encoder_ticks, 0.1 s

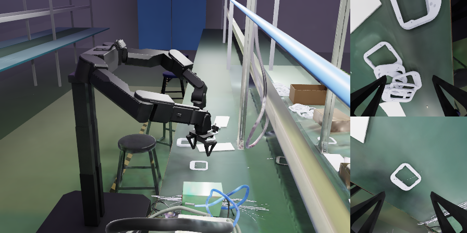R joints -70 36 89 -67 -75 13 73, 525 -243 85, 0 0 -100, 71 -70 0, 99. L joints 80 -24 -110 62 44 -58 -32, 489 153 59, -4 -6 -100, -94 33 1, 99. Camera 560 -1766 809, -10 93 -34, 99 10 0
1254,2460,3060,1288,1194,2193,2878,99,2953,1778,801,2755,2545,1383,1681,99

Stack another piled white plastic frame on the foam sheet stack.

1256,2459,3059,1293,1188,2196,2879,100,2968,1763,814,2709,2392,1336,1841,100
